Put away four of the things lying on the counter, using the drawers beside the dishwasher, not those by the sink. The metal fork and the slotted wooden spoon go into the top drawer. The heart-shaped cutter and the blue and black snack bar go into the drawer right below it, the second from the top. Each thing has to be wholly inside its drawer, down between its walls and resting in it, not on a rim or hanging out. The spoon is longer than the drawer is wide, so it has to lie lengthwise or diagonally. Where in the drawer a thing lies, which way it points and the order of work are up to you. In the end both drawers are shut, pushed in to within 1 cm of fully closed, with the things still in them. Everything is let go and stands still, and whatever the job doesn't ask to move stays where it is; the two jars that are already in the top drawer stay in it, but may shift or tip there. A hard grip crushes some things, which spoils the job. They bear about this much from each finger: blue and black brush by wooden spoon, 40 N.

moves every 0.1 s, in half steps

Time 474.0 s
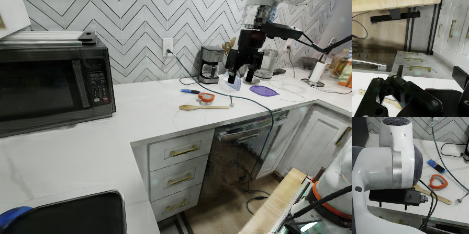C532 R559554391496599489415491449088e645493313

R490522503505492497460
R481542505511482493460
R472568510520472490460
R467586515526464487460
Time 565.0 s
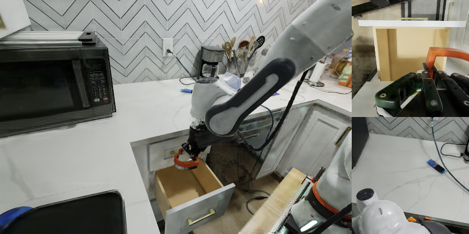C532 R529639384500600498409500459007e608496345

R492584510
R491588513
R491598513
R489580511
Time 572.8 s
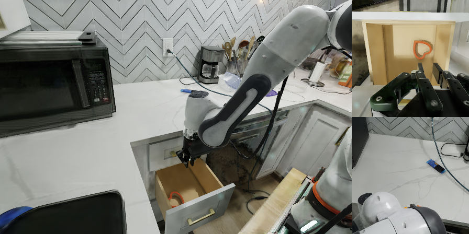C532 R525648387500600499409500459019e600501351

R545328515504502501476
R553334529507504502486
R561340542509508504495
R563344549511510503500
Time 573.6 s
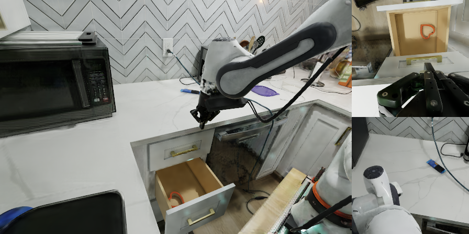C532 R535606402496600509405499469000e626491332

R510464613523524502500
R502480593521520501500
R491490598521522503500
R485498606522522504500
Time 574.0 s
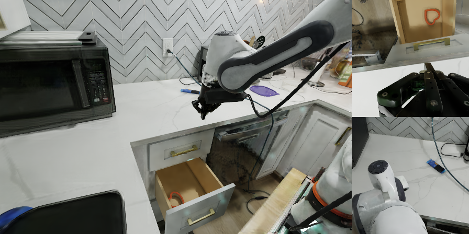C532 R536602413496598517403500478000e625491334

R480502617524524506500
R482504604520520505500
R481504607522522504500
R478502610522522504500
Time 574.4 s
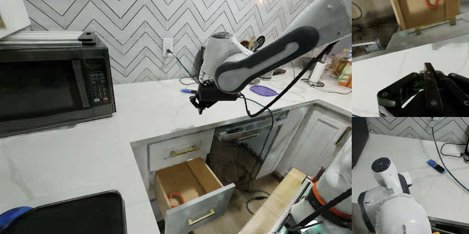C532 R535603426496597525401499487000e621492339

R476500618524524506500
R480502603520520505500
R478502605520520507500
R478502610522522506500
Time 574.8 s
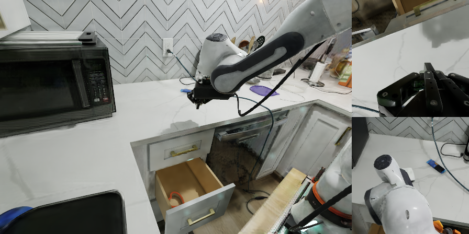C532 R533603438497594533400498497000e617493345

R476500618525524508500
R479502601520520507500
R478504603520520507500
R478502610522520506500
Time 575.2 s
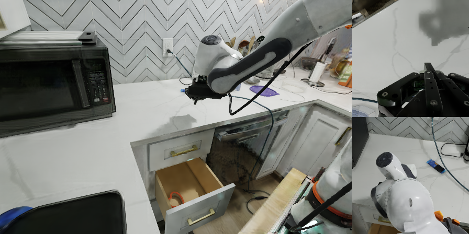C532 R531603450499591541400496506000e613496351

R476500618525522508500
R477502601520518507500
R476504604521518509500
R473502607523520508500
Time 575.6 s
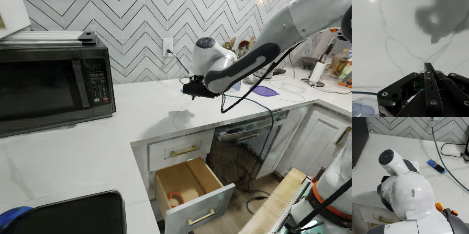C532 R530603463501587549402493516000e609499357

R471502615525522508500
R472502598522516506500
R473504600522518506500
R474502604522518506500
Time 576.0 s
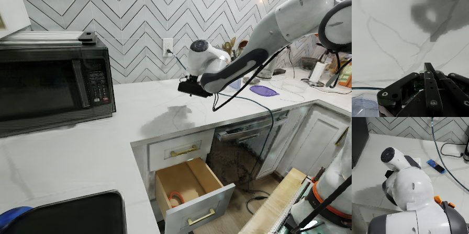C532 R528603475504583555404488524000e604503363

R472500613525520508500
R476500597522518506500
R477502599522518504500
R476502604524520504500
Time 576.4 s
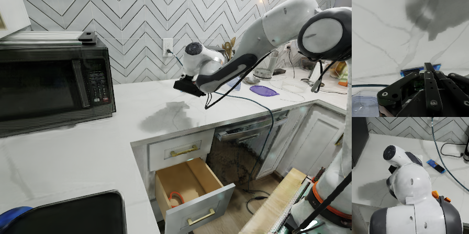C532 R526604486506579561406483531000e599508368

R477500614526522505500
R479500599524518504500
R477500601523518502500
R479498599523518502500
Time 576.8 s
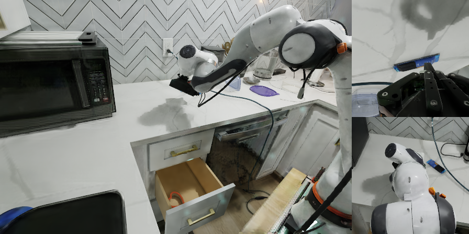C532 R524604499510574566410478539000e593516374

R478496597523518502500
R481498590523516502500
R483498575521514501500
R485498566519512501500
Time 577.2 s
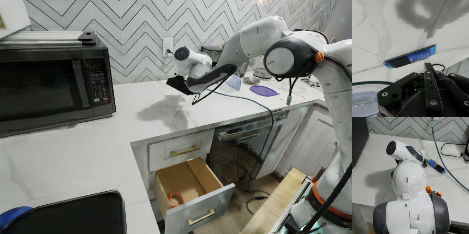C532 R522604509514570570414474544000e588523379

R486496557517510502500
R489494551516508500500
R491494544515506500500
R492494539515506500500
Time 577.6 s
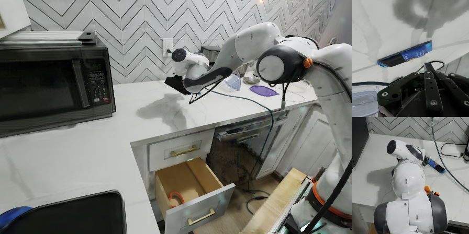C532 R521604514516568572416471546000e586528381

R493494537513506501500
R493494537512506499500
R495496535512506499500
R495498528510504499500
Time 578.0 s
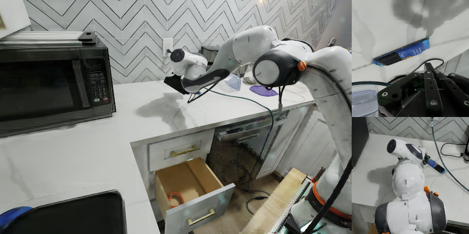C532 R521604517517566573417470547000e585531383

R496498522510504499500
R496498518508504500500
R498496515508502500500
R499496513508502500500
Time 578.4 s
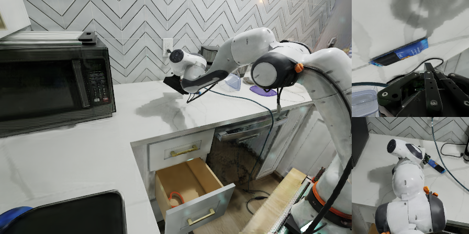C532 R520604518518565574417469547000e584532383

R499496511508502498500
R500498508
R499498504
hold
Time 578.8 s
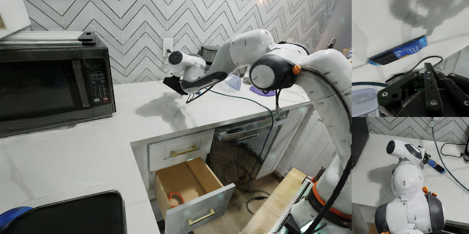C532 R520604520519563575417469547000e584534384

hold
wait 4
R507512517
R509522535
R514532552
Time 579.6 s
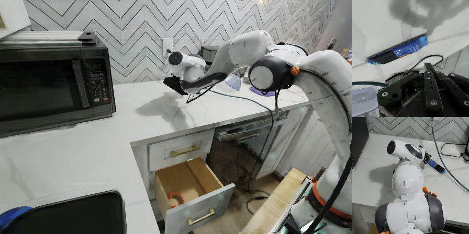C532 R521604521519562576417469547000e583534384

R513540565498498501500
R512542569
R508544568497494503500
R500544556495494503500
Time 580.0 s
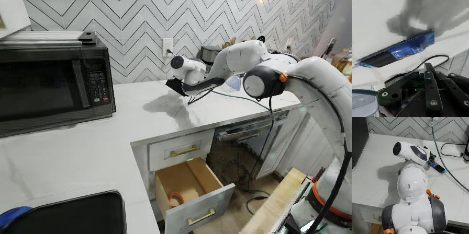C532 R525610530522561576418469548000e584544390

R493544543495492505500
R487538530493492506500
R485532521493492506500
R485524514493494506500
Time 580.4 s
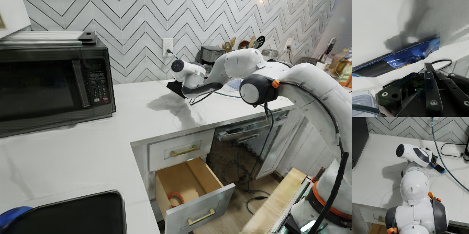C532 R526614534521561577417469547000e584550392

R487520512493494506500
R490514509493494506500
R491512506493494504500
R489510497491494505500
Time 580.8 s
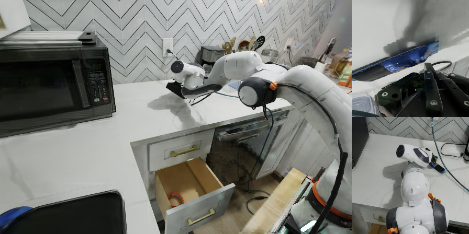C532 R525615535521560577417469547000e584553393

R486510485488492503500
R479510466486490502500
R474508449482488501500
R474508433475484498500
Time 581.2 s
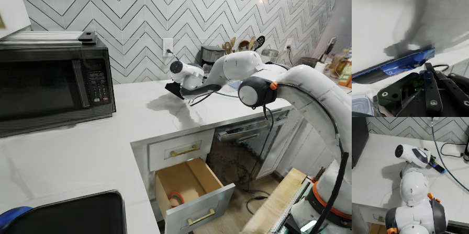C532 R522616533519562576416470545000e583552393

R479506423466480497500
R489504412457474495500
R499502405452472492500
R514502399448470491500
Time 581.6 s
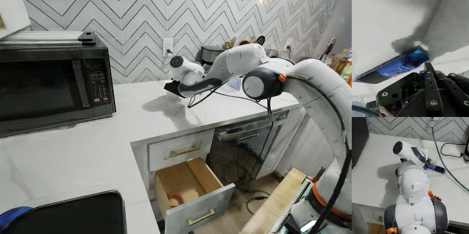C532 R519617524514572568411480540000e585545391

R524502394447468489500
R530502397448468491500
R533502400452470490500
R534502410457472493500
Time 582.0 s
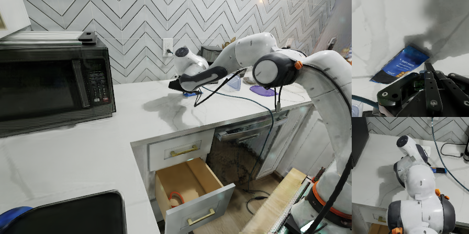C532 R522618513512584553405494531000e590536390

R533502421464476495500
R528502433470480498500
R522500444475484498500
R515498455482488501500
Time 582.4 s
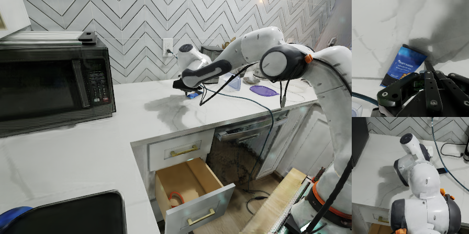C532 R526618508511589544403500525000e593531390

R509496463486492502500
R508462469486494504500
R511430472485496504500
R529420476472502510540
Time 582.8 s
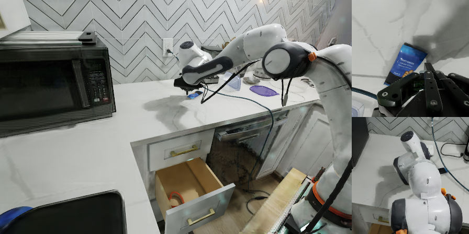C532 R526616506512590542403501524000e594530389

R543424482460508515540
R544446488459510517540
R534466495463506518540
R520484497469504517540
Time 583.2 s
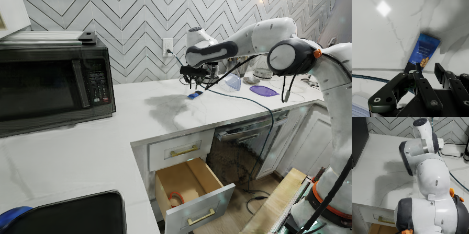C532 R536605505511596524405502532035e598528391

R503496497475502515540
R496500499479500514537
R494498500479500514528
R496496499479500514519
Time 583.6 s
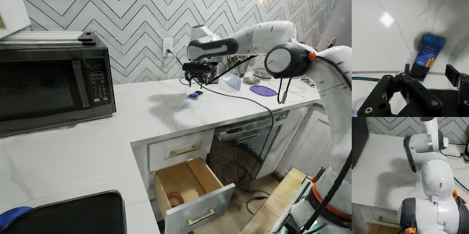C532 R539605504510598516406503535068e599532393

R499492502481500515510
R493494504485498514500
R488496503489496513500
R484498500493494512500
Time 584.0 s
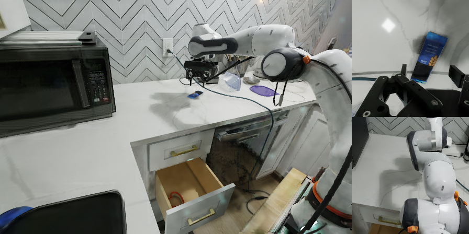C532 R540604505508599511407504537078e599536396

R482500496493494512500
R484500496492494510500
R489498497494494508500
R494498500497496505500
